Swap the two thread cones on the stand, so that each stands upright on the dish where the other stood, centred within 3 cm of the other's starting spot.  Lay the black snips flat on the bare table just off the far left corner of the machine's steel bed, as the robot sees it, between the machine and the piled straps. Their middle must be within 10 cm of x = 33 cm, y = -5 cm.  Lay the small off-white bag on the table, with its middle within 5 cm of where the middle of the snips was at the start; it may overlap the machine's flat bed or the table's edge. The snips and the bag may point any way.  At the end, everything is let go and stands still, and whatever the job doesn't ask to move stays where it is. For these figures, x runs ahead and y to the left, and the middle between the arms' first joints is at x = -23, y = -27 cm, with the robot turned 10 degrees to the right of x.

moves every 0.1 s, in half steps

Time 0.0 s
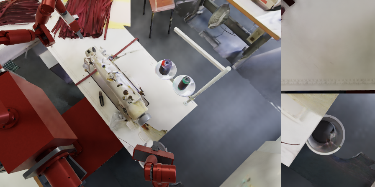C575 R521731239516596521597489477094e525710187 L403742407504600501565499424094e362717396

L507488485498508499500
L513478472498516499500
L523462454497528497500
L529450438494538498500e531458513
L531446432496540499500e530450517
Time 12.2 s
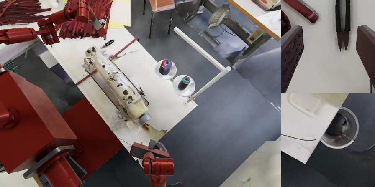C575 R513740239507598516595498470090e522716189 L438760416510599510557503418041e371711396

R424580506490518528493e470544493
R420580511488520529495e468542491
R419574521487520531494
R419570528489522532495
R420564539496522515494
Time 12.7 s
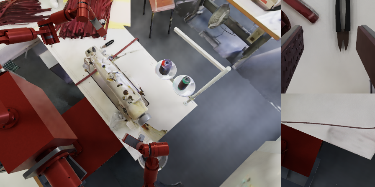C575 R492760245483598508585519450079e511729191 L438760416510599510557503418041e371711396

R422560549501522498495
R423550560508522488493
R425544567510522479495
R428534573510520479494
R432526574508518481495
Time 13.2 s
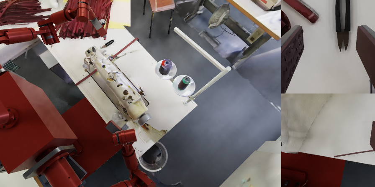C575 R472772263500599517574511433068e497739204 L438760416510599510557503418041e371711396

R448518558507514485500
R464512543506510490500
R482506521502504494500
R493502505
hold
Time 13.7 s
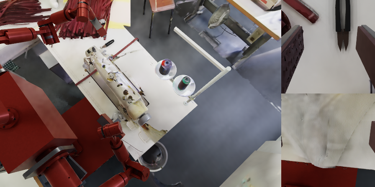C575 R465774270507598520571509430067e490741213 L438760416510599510557503418041e371711396

hold
hold
R504512511503500497460
R506526521505500494460
R509532523505500491460
R508534525505500491467
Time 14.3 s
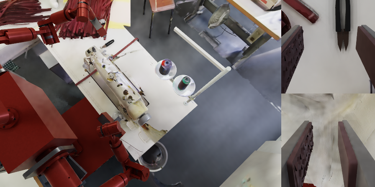C575 R467780275513596523571508430009e490742211 L438760416510599510557503418041e371711396

R506528518504500495481
R507524511
R505522507
R503520505
R485512518
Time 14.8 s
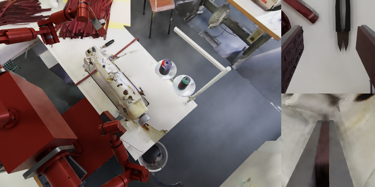C575 R468786278514596525571508430000e489742210 L438760416510599510557503418041e371711396

R464504533500500503500
R449500548499498507500
R437500559499498510500
R433500567501498508500e447498557
R434500569501498508500e444494557
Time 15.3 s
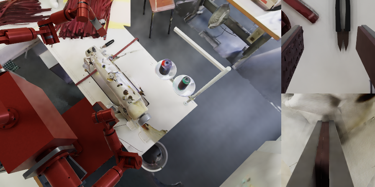C575 R454786293508597524571512431000e479742223 L438760416510599510557503418041e371711396

R432500571501498511500
R432498574499498510500
R435498574499500510500
R434498572501498508500
R447498560502498507500
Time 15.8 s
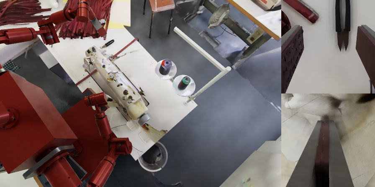C575 R436786312499597524570518431000e467737238 L438760416510599510557503418041e371711396

R458500546500500506500
R478500523
R493498505
hold
hold
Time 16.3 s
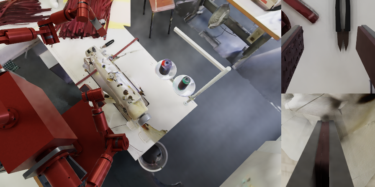C575 R432786317497597525570520432000e463734242 L438760416510599510557503418041e371711396

hold
R500476500
R500452500
R511424496506498500514
R521402491510498498507
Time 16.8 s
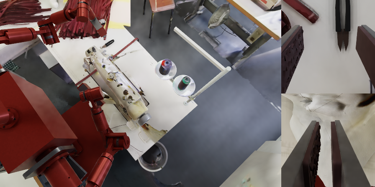C575 R433774315497596526571521433007e466732245 L438760416510599510557503418041e371711396

R534396484514498496500e550472518
R544396479518496494500e559472513
R549396479518496491511
R546396479518498491511
R551398480518498491510
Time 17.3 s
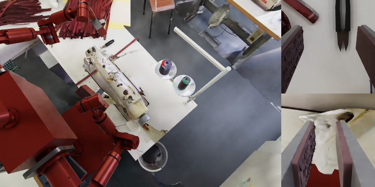C575 R445745310502591541574526438017e478724249 L438760416510599510557503418041e371711396

R555400481519498490507
R563404485519500490508
R568406487519500490506
R582418493515500489508
R594430501513500488507
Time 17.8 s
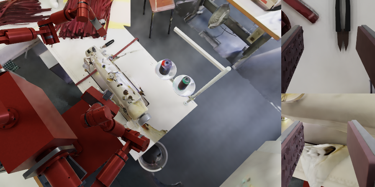C575 R464721306510583555577528443033e490713251 L438760416510599510557503418041e371711396

R605448502512502486508
R611462505509506486507
R615472506504508485508e547492466
R617480504502508486506e537500466
R615486506500508487508
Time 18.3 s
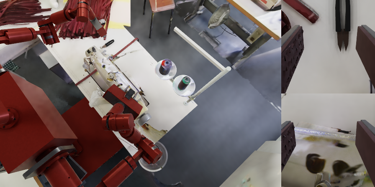C575 R495712308524578558578520441048e505708242 L438760416510599510557503418041e371711396

R617490504499508486507
R620490504500510484508
R618492506499510486507e513510475
R617494504499510486509e505510481
R614496505499510486507
